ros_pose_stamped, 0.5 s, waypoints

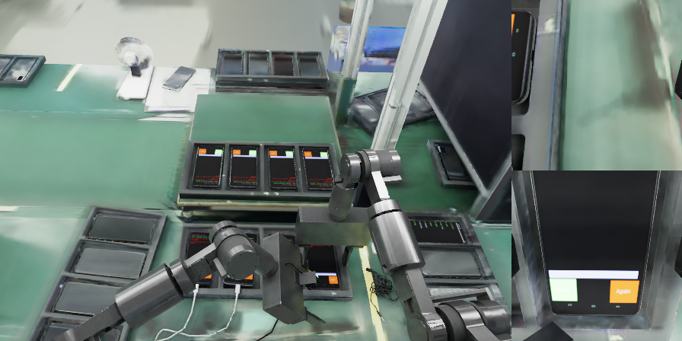R 590 -149 43, 0 1 -100, 0 -100 -1, 90. L 479 -117 44, 0 -64 -77, -100 1 -1, 94. Camera 23 47 914, 71 -2 -71, 0 -100 3
right_pose: {position: {x: 0.5898, y: -0.1493, z: 0.0428}, orientation: {x: -1.000, y: -0.001, z: 0.002, w: 0.004}}
right_gripper: {position: 0.0896}
left_pose: {position: {x: 0.4789, y: -0.1168, z: 0.0436}, orientation: {x: 0.661, y: -0.670, z: 0.243, w: 0.237}}
left_gripper: {position: 0.0939}

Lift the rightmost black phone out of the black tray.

right_pose: {position: {x: 0.5912, y: -0.1497, z: 0.0373}, orientation: {x: -1.000, y: 0.000, z: 0.002, w: 0.006}}
left_pose: {position: {x: 0.4802, y: -0.1172, z: 0.0435}, orientation: {x: 0.662, y: -0.666, z: 0.246, w: 0.240}}
left_gripper: {position: 0.0940}
